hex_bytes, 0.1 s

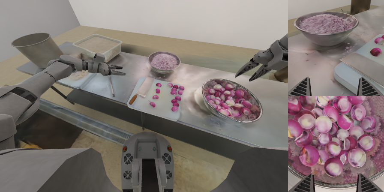R 626 391 423, 8 99 13, -88 1 48, 65. L -180 468 586, 80 47 38, 43 0 -90, 75. Base. Head 0 54. Camera 626, -1 81 58, 100 1 0

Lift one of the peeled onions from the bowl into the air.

8217C880780180A819723800800800800800800605800800800800800
